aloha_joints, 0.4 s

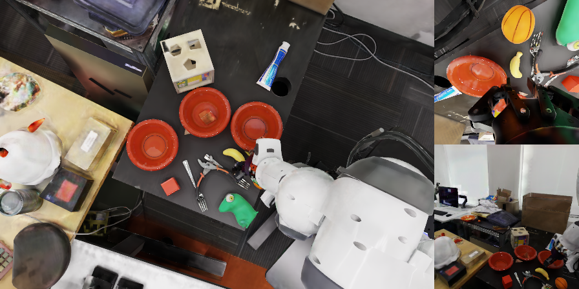R joints 23 52 -12 -142 -4 214 25, 461 65 95, 34 -1 -94, 10 99 2, 44. Camera 482 174 1144, 7 -8 -99, -75 -67 1
[0.396, 0.912, -0.207, -2.477, -0.068, 3.741, 0.442, 0.50]

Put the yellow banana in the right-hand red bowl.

[0.382, 0.890, -0.198, -2.499, -0.053, 3.739, 0.397, 0.51]
